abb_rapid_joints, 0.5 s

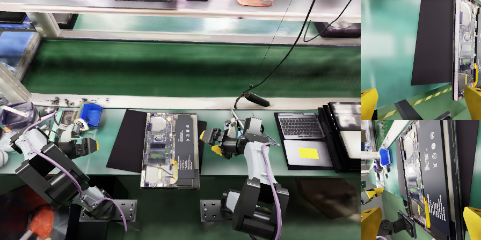R joints -15 68 37 -44 -54 9, 235 -157 125, 36 74 -57, -11 -57 -81, 92. L joints 50 87 57 -73 37 47, 207 318 112, 34 -53 -77, 0 -82 57, 92. Camera -129 -26 913, 51 -2 -86, 0 -100 2
T_ROB_R: MoveAbsJ [-15.1,68.2,37.3,-44.1,-53.8,9.3], vmax, fine, tool0;
T_ROB_R: g_MoveTo 91.8;
T_ROB_L: MoveAbsJ [49.6,87.0,56.7,-72.6,37.3,47.4], vmax, fine, tool0;
T_ROB_L: g_MoveTo 92.3;

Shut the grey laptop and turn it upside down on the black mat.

T_ROB_R: MoveAbsJ [-16.5,67.5,39.5,-41.1,-51.2,8.9], vmax, fine, tool0;
T_ROB_R: g_MoveTo 92.6;
T_ROB_L: g_MoveTo 93.0;
